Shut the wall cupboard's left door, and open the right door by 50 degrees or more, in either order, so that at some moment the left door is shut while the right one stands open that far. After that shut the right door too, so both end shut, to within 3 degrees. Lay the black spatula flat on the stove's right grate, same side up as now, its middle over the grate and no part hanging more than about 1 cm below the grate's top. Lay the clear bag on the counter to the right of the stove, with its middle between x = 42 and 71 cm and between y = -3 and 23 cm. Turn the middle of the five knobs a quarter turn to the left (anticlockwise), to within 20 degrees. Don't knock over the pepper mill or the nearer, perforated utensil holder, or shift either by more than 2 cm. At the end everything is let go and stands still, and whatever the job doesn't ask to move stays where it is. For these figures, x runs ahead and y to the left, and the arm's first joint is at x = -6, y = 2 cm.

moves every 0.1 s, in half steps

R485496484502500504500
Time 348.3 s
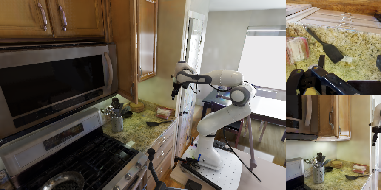C523 R572643569494598519451514414087e656590467

R471492467503502506500
R453486447507504513489
R437482427508506517489
R432478417510506521489
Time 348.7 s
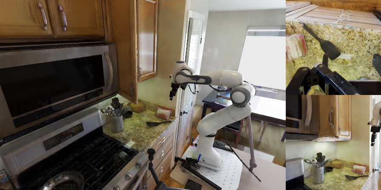C523 R565642564492597521450514415076e656591466

R437478411512504523491
R441478412512504523491
R443480412512506525492
R459486431508506521500
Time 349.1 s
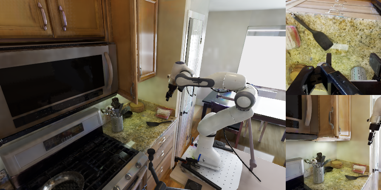C523 R555639553485595526447515416068e659593463

R459486431508506521492
R455484431508506521492
R446482422510506523492
R458486435508504519500
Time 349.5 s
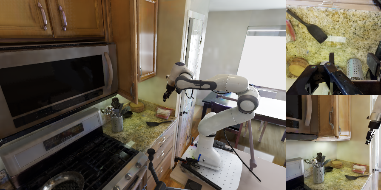C523 R547637544479593530445514418059e661596460

R458486433508504521492
R457484431508504521492
R449482425508506523492
R460486436506504521500
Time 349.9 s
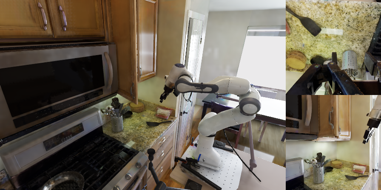C523 R539634535473590534443513419052e662597458

R460484434506504521492
R458484433508504521492
R451480427508506523492
R462484438506506519500
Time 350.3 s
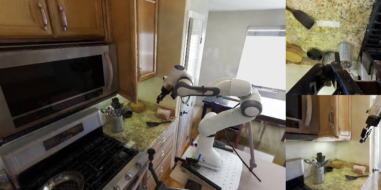C523 R531633526468587538440512421043e662598456

R462482438506506519492
R458478435506506521492
R449472428508506523492
R460474440506504519500
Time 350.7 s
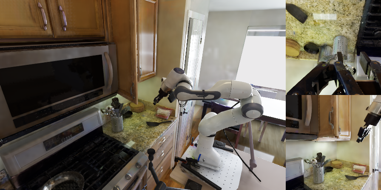C523 R524631516463583542438511422035e662599454

R458474437506504519492
R454472437506504521492
R447470432506506523492
R457474447506506519500
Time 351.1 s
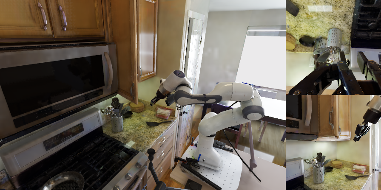C523 R517629506457578545437509423027e661600452

R455474447506506517492
R449472447506506519492
R440470440506508521492
R449474451504506517500
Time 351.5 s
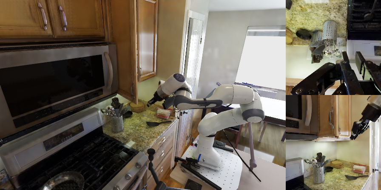C523 R510626498452573549435508425019e658601449

R445476448504506517492
R441474446504506517492
R432472437504506519492
R443476450503504514500
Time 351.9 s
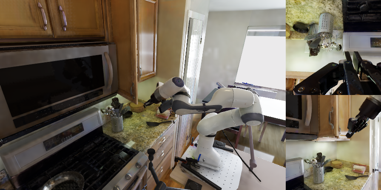C523 R503624489449567553432506427011e654602444

R434476453502504516492
R428474455502504516492
R417474449502504518492
R432478461503504514500
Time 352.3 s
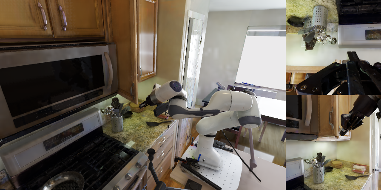C523 R494622481445562556431504428003e648603440

R424478492503504512500
R420478520503502512500
R410478539501502510490
R423482563501502508497
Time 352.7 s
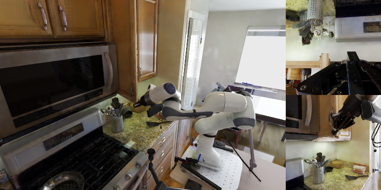C523 R484620483443558558430502429001e640603438

R438486578
R453488584
R492490578
R525490571
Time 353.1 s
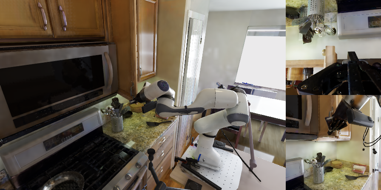C523 R479620493443558558428500430000e633599440

R551490573
R565490591
R572490602
R576488608508498503500
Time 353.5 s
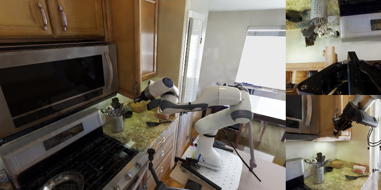C523 R487620500443561555430499429000e640598444

R575488614510500503500
R573488618510500505500
R569488617510500505500
R561486617510500505500
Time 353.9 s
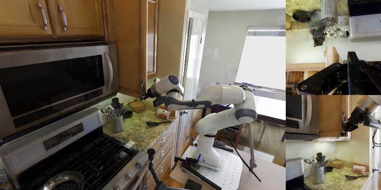C523 R498620513444561556429499430000e647599445

R555486614508498505500
R547486607507496507500
R540486603507496507500
R534486598507494507500
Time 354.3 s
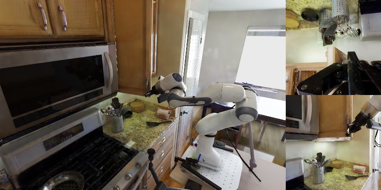C523 R506620528444560557428499431000e650599447

R531486592508494505500
R525486591506494505500
R523492593504496502500
R519498594
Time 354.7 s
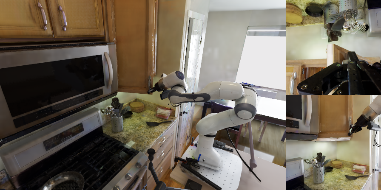C523 R511618542443558558429499430000e650597450

R514500598
R510500602
R508498601
R501498605
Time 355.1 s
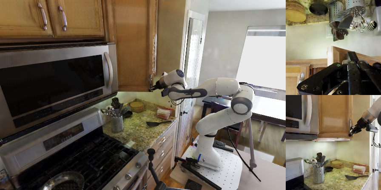C523 R514619556442558557429498430000e648592455

R495496606
R490492603
R481490607
R475488608
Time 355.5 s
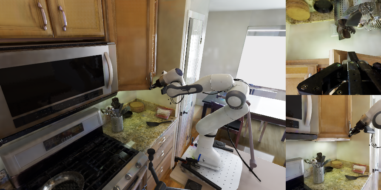C523 R514620569442558557429498430000e643588463

R473488608
R467488609
R463488609
R461488607
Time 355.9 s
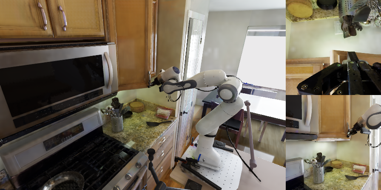C523 R512620583442559557429498430000e636583473

R455488606
R451488606506498499500
R447488603506498499500
R442488601
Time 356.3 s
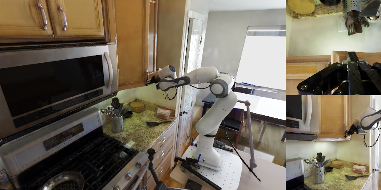C523 R506620597442559557429498430000e628580483

R440488600
R440488594
R436488594
R434486594
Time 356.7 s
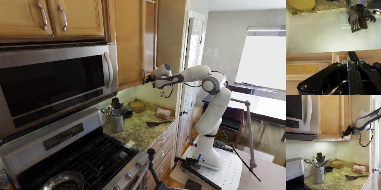C523 R499620608442559557429498430000e619580494

R446486575
R447486571
R445488567
R460478556504498500514
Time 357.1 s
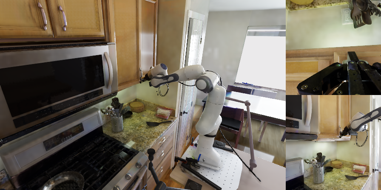C523 R491620617442558557429499429000e613581502

R473472546504500500505
R520444520504500498519
R561422494502500498507
R580396500502502496525
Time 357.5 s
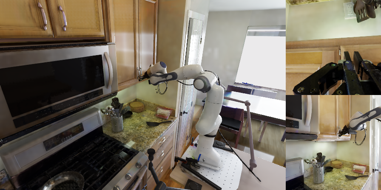C523 R492614622442557558429499430016e611582504

R588378509500504498519
R573390513500504498518
R553412515498504500507
R527450509498502500505
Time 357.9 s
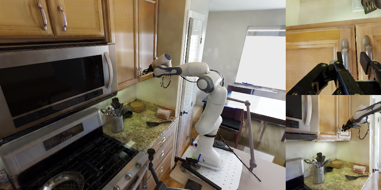C523 R502599625444557561427500432036e616580500

R512478503
R504492496
R502496496
R502496496
R502496496
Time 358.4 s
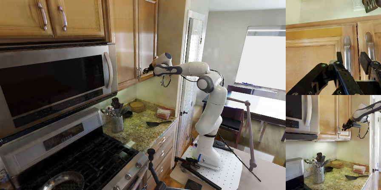C523 R503597625444557560426500432037e616580500

R502494496
R502494498
R502494498
R502496498
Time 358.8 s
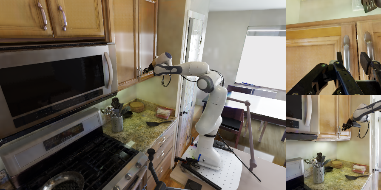C523 R503597625444557560427500432037e616580500

hold
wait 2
R491502509
R482504520
R464508535
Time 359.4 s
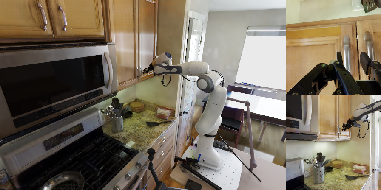C523 R503597625444557560427500432037e615581501

R449510551
R446512555
R446512553
R453508544
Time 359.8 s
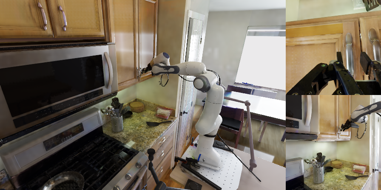C523 R498598630444558559427499432037e611582506

R460504534
R472500523502500498463
R478500516502500498463
R483500512502500498464
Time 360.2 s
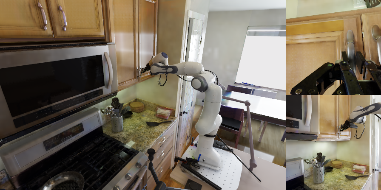C523 R496598633444558559427499432017e609583509

R485502511502500498479
R489502513502500498486
R489502513502500498486
R489502513502500500486
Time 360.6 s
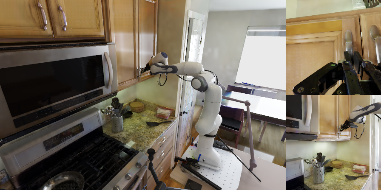C523 R496598632444558559427499431013e609583509

R489502513
R489502513
R489502513
R489502513
R508502505504496500490
R526502497504492500490
R554502485504484500490
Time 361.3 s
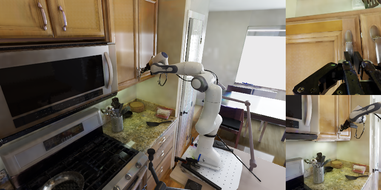C523 R496598632442558557429499429013e609583508

R581504474502480500490
R600504466502482500490
R620504462502484500490
R635504461502484500490
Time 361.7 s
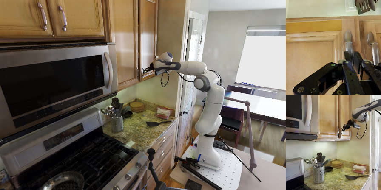C523 R503598629435558550439500421013e614581504

R636502466500486500490
R642502472500486500490
R643502478500486502490
R636502486502486504490
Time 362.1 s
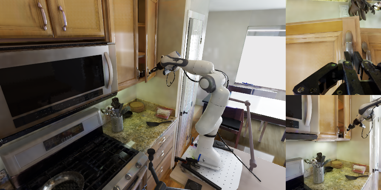C523 R518598624431559541449501414013e622580498

R635502494501488506490
R633502499501488506490
R628502505501490506490
R625502513501488506490
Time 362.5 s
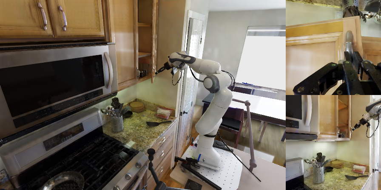C523 R533598622427560533460500409012e628580494

R623502518501488506490
R616502522501490506490
R612502529501488506490
R607502535501488506490
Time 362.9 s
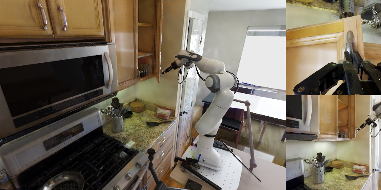C523 R550598624424559525469501405012e632580494

R599502536501488506490
R585502539499486506490
R565500537499486506490
R549500533498488504490
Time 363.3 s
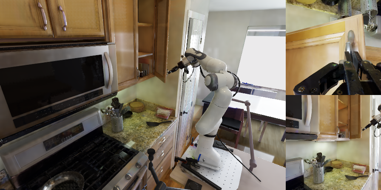C523 R564598628421558520476501403011e633580497

R535500530498490504490
R527500527498494504490
R520500524
R516500522500498504490
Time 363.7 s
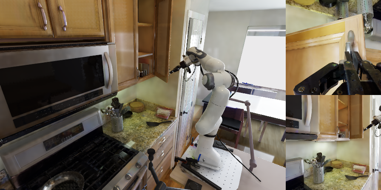C523 R569598630421559515481501402010e631580502

R516500522500498504490
R516500522
R518500522499498506490
R518500524499498506490
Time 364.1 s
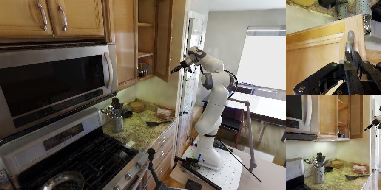C523 R571598631421559514484501401010e630581504

R516500522499498506490
R512500519
R506500517
R503500514497504506490
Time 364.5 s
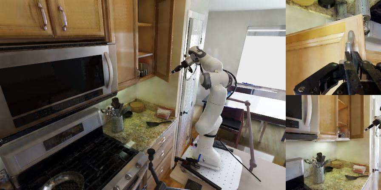C523 R573598632420559512486501401010e629581506

R501500514497504506490
R501500514497504506490
R499500514499504506490
R499500512
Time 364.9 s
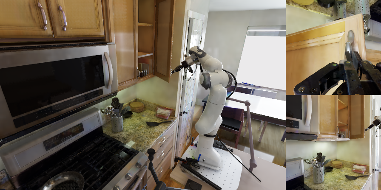C523 R573598632420558512485500401010e629581506

R497500512
R495500512
R495500512
R495500512
R495500512
R495500512
R478500504500508502490
R460500496500512502490
R433500485500518502490
R408500475502526502490
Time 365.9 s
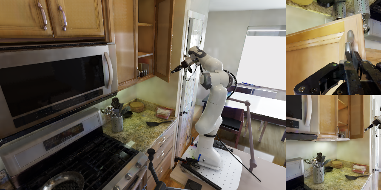C523 R571598631420558512484499401010e629581505

R400500474502528502490
R392500475504530502490
R391502481506532503490
R405504482504530500500
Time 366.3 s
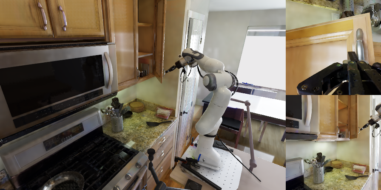C523 R555597630421557524471500404000e630580499

R411512461500524498500
R500500500500500500500
R500500500500500500500
R518498504
